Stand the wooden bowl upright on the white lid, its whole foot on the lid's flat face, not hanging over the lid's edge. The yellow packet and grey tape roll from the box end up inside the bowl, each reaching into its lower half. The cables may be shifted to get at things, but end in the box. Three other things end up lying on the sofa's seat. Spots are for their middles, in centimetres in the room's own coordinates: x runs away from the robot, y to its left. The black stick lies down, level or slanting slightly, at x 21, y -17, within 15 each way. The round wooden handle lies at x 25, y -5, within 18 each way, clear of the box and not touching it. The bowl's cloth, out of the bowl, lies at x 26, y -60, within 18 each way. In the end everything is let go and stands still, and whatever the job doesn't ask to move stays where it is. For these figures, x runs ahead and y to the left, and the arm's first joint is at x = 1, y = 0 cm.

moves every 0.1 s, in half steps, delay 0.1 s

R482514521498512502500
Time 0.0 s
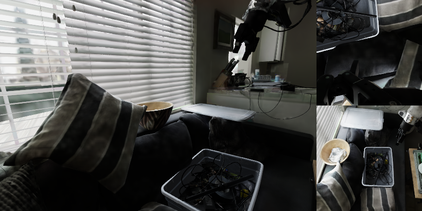C512 R580489415465594499426472439087e678437324

R467526544496524502500
R456534555496530504500
R447542566494534504495
R441542570492536503495
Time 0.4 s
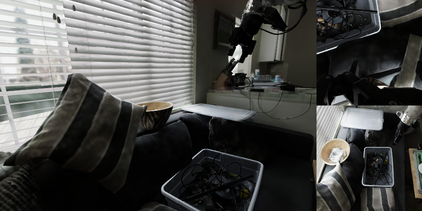C512 R576493421464593502420470448087e675435327

R443538568494536504495
R441534570494536504500
R439532574494538506500
R441528570494536506500
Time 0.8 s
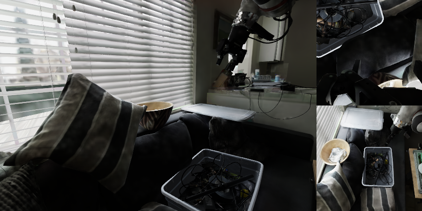C512 R569500431464593506412468464082e667432333

R441528572492538505495
R438530576492540505495
R441528572492536505500
R437530574494536506500
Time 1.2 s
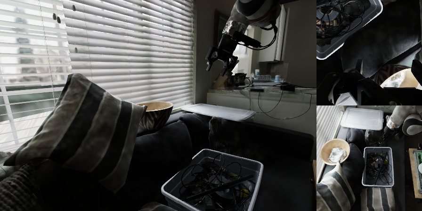C512 R562506440464593509408466481076e658430340

R434532575494538506500
R439530572494536506500
R437532574492538505494
R436532578492538505494
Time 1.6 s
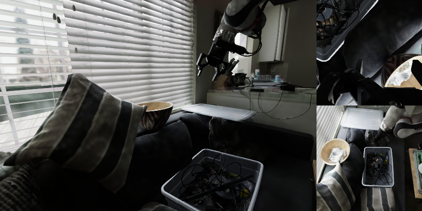C512 R553512450464593513407464501073e649430350

R439530574494536506495
R438532578494538506500
R438534580494538506500
R442532576496536506500
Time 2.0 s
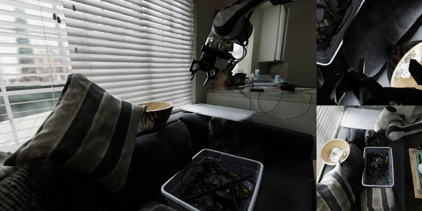C512 R546517459465592516409462517070e641432357

R440534580496536504495
R440534582496538504495
R442532576496536504495
R438534578496536504500
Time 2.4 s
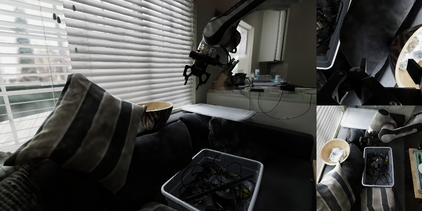C512 R539523469466592519415461534065e633436366

R436536580496536504500
R434536577496536502500
R430540575496532502495
R429546573498528502495
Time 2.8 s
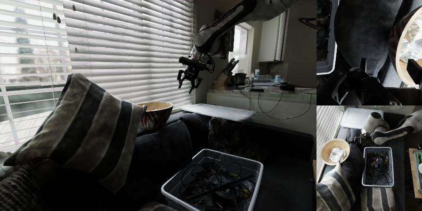C512 R530530478468592522423461551062e624442375

R431546569498524502500
R444536558500518500500
R448530548502512500500
R455524539502508500500
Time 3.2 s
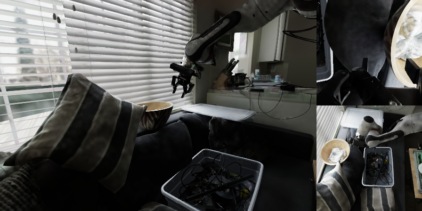C512 R523537485469592523428462558060e617449381

R460520531502506500500
R466518528
R470516524
R474512522
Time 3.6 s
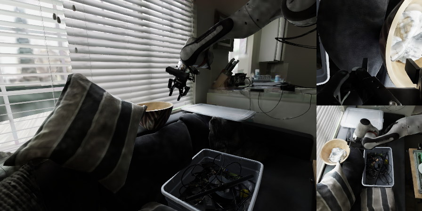C512 R518541487469592523428462558060e613453384

R479510519
R481508517
R481508517
R481508517
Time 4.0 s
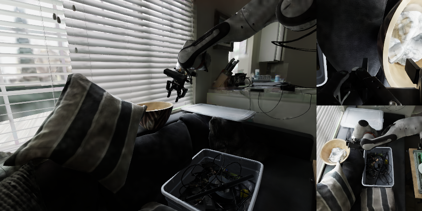C512 R516543489469592523428461558060e611456386

R485504513
R489502511
R493498510
R495496508
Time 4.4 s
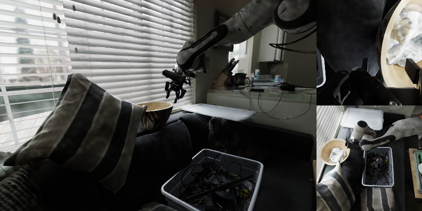C512 R515544489469592523428461558060e610457387

R497494508
R498494506
R498496506
hold
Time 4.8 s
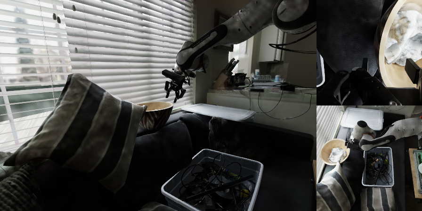C512 R514543490469592524429461559060e610457387

hold
hold
R504502498
R504500496
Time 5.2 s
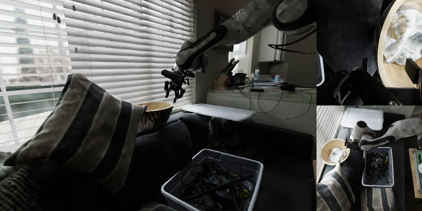C512 R514543491470592525429461559060e609458387

hold
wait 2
R492526505
R483554513
R481556515
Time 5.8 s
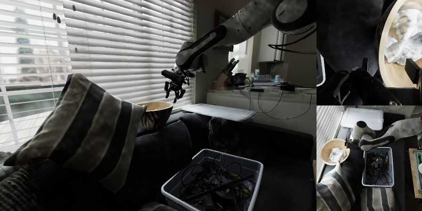C512 R514547491471593524429462559060e608460388

R472568520
R468566526
R466562528504500504500
R470542524506500504500
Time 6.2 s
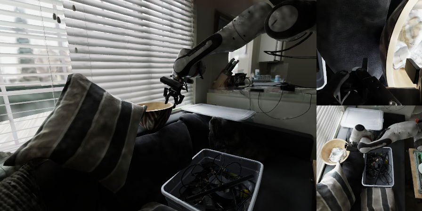C512 R512556492473593523428464559060e605465391

R470536522506500506500
R474528520506500506500
R476526520504502506500
R479524519504502506500
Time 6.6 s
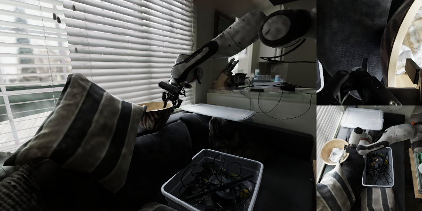C512 R510561493473593523428464559060e603469392

R479522519504502506500
R481522517504502506500
R481520517504500506500
R483520517504500506500
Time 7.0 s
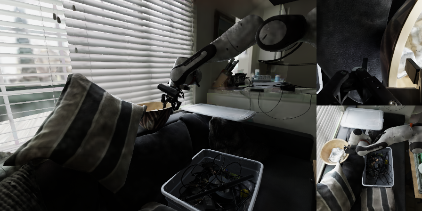C512 R509564494473593523428464559060e602472394

R483516515504500506500
R485510513504500506500
R487506513504502506500
R489502511504502506500
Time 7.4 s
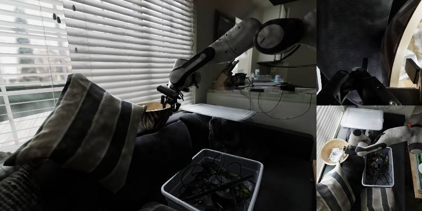C512 R508566495473593523427464559060e601474394

R489502511504502506500
R491502507502500506500
R494502504
R496502502500500504460
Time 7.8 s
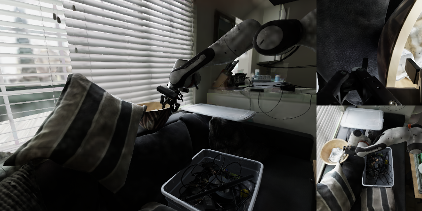C512 R507566496471592525428462559060e601474394

R498500500500500502460
R498498498500500502460
R500498498500498502460
R500500498500498500462
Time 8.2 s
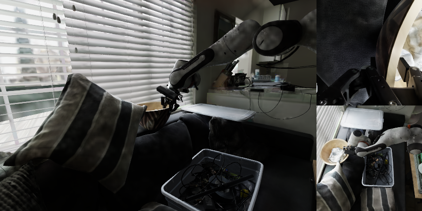C512 R507566497470592525429461559028e601475395

R502500496498498500472
R500498498500498500482
R502494500500500500485
R504494502500500500485
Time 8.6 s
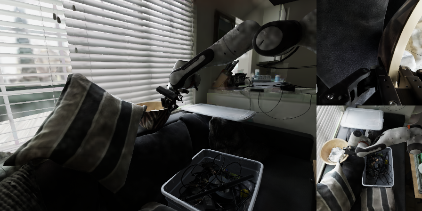C512 R507567496470592525429461559016e601475395

R504494502500500500485
R504494502
R504494502
R504494502
R504494502
R504494502
R504494502
R504494502
R502494500
R500494500
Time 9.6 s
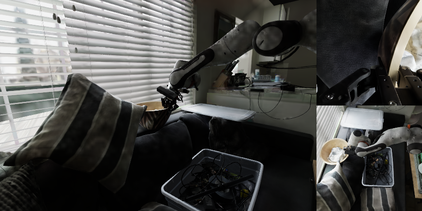C512 R507567496470592524429461559015e601475395

R500494498
R500494498
R500494498
R514486507
R527476516
R552454530500502500490
R571434539500504502490
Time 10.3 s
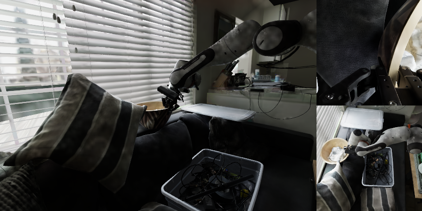C512 R510566498471593524429463559015e603474396

R587408548502508502490
R595386549504508504490
R587384540504508504490
R576392530504508504490
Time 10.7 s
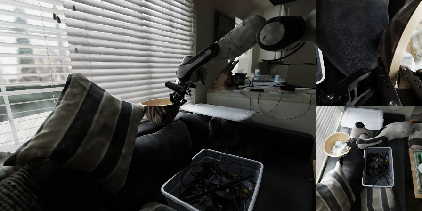C512 R526557508473593524432464563015e608469397

R569406521504508504490
R539432509504506504490
R541444511506506504490
R549450516506508504490
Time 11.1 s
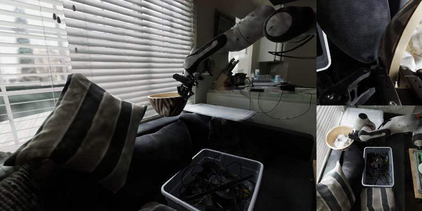C512 R537549512475593525435464567015e614463396

R562448525506512506490
R549450522506510506490
R554448526506510506490
R558448526508512507490
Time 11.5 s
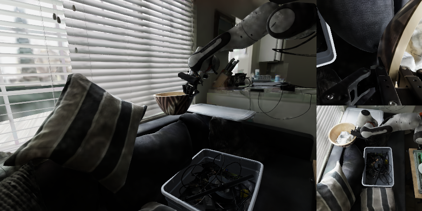C512 R547547515476594526439465571015e617460396

R564448529508512507490
R547452521508510505490
R550452524508510505490
R554450526508512505490
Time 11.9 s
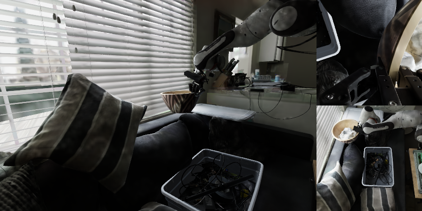C512 R558546519478594527444465575015e620458396

R564450529508514507490
R548452524508512507490
R552452526508512507490
R556452526508512505490
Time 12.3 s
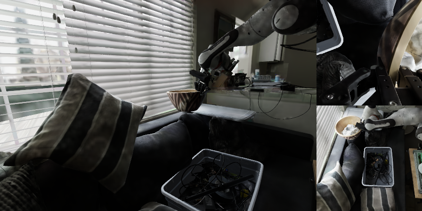C512 R569544523479594528450465579016e623457396

R564452529508514505490
R546454523508512505490
R550454524508512505490
R554454524508514507490
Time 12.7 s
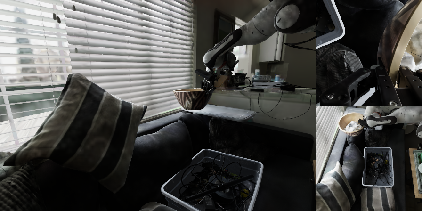C512 R581543527482594530456465583016e626455397

R564454525508516507490
R549456522508512505490
R555456522508512505490
R557458522508512505490
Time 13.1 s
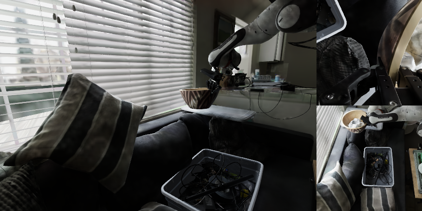C512 R591543529483594531461465585016e629455397

R565458523508514505490
R549460520510512505490
R555460520510512505490
R559462520510512505490
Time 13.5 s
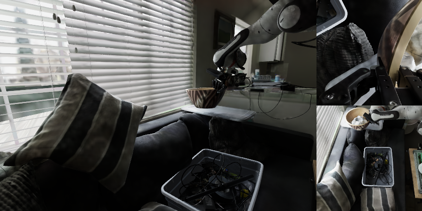C512 R603543532485594531467466588016e632454397

R567462523510514505490
R549460522510510505490
R555462522512510503490
R559462520512510503490
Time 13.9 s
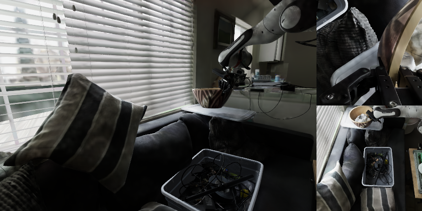C512 R614543533487594531474466590016e634454398

R567464521512512503490
R551464520512508503490
R557464522512508503490
R560466524512510503490
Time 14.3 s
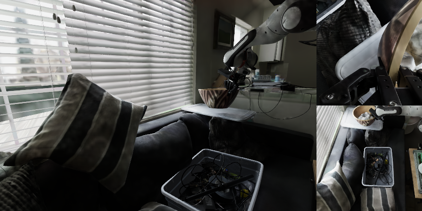C512 R625544534488594531479467592016e637454399

R568466525514512503490
R552464524514508501490
R556468526514508501490
R560470528514508501490
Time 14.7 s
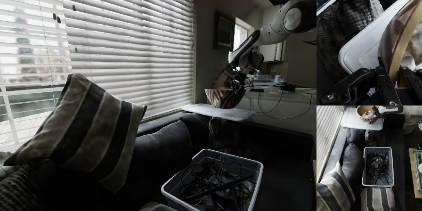C512 R638545535490594532486467593016e640454399

R562472531514510501490
R554472532514508499490
R536486533514506499490
R518498533514502499490
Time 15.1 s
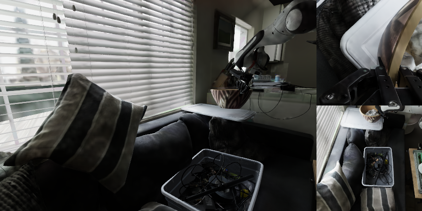C512 R647546535491594532491467594016e642454400

R504506534514500499490
R499508536514500497490
R499502536516500497490
R499496536516500497490
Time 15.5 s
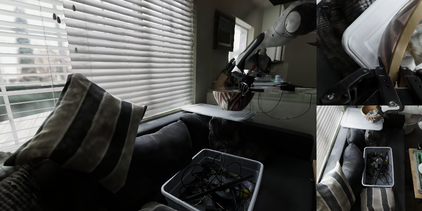C512 R649551534491595531492468594016e643455401

R499488536516500499490
R497486536514500499490
R499484536514498499490
R497484536516498499490
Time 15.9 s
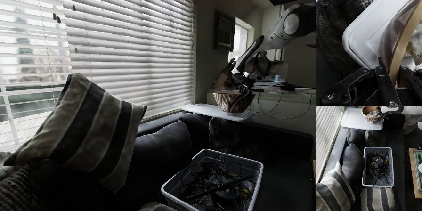C512 R650554534491595531493468594016e643456402

R495480538516498499490
R493476538516498497490
R491472535516498497490
R489470535514498499490
